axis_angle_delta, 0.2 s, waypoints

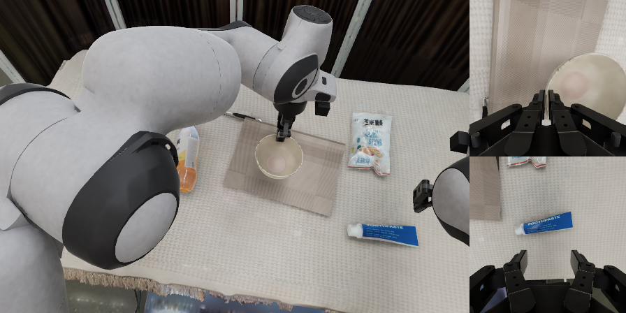R 361 -362 240, 1 0 -100, -10 -100 0, 56. L 546 -55 141, -15 3 -99, -99 -2 15, 5. Camera 104 -4 870, 44 7 -89, 15 -99 0

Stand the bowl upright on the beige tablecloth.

right position: 0.1 0.0 0.0; rotation: -0.60 0.72 -0.36 0.2; gripper: 5.6
left position: -2.3 3.9 1.6; rotation: -0.63 0.74 -0.23 2.6; gripper: 0.0
